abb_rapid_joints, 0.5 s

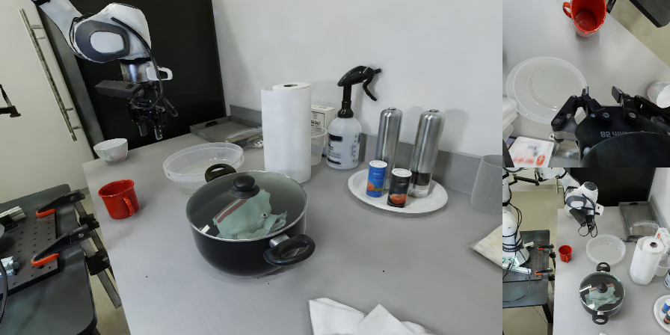R joints 19 7 -5 -143 13 148 -25, 449 134 168, -5 11 -99, -46 88 13, 59. Camera 256 -669 390, 52 74 -44, 79 -61 -9
MoveAbsJ [19.1,6.8,-4.8,-142.5,12.8,147.7,-24.5], vmax, fine, tool0;
g_MoveTo 58.7;

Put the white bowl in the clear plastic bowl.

MoveAbsJ [28.5,17.5,3.9,-131.5,15.2,147.2,-16.7], vmax, fine, tool0;
g_MoveTo 50.0;
